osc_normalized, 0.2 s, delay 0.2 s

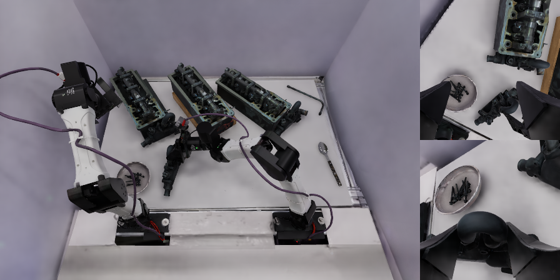R 265 204 99, 7 98 -21, 88 -16 -44, 57. L 318 404 311, 55 26 -80, 63 -75 19, 86. Camera -169 40 963, 49 0 -87, -1 -100 -1

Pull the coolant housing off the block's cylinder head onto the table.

[0.000, 0.000, -0.004, -0.003, 0.003, 0.004, 0.62, 0.000, 0.000, 0.000, 0.000, 0.000, 0.000, -0.98]
